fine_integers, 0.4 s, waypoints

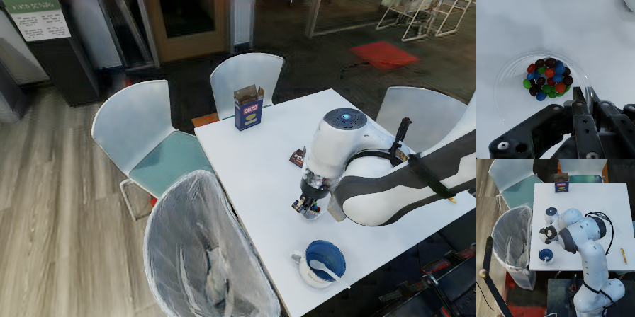R 497 233 67, -1 -4 -100, -27 96 -3, 8. Camera 286 562 672, 59 -29 -76, -43 -90 2
49657,23255,6678,4197,-31019,547,808

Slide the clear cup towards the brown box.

49843,22479,7626,4209,-30857,-2000,797
